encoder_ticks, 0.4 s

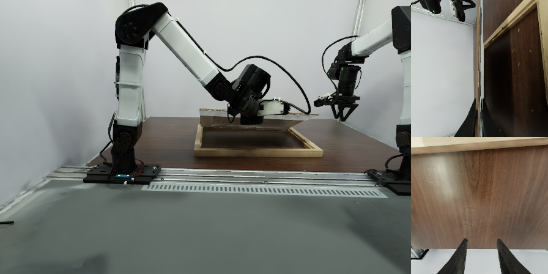R joints 6 106 86 -70 -1 -85, 342 -365 104, 0 0 -100, 100 0 0, 48. L joints -82 99 52 15 -49 56, 191 -7 145, 83 -43 -35, -37 3 -93, 8. Camera -560 130 303, 95 6 -31, 6 -100 0
2111,3259,3029,1249,2042,1082,48,1119,3176,2644,2220,1486,2691,8

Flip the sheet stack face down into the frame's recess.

2111,3259,3029,1249,2042,1082,48,1122,3247,2592,2385,1484,2711,0
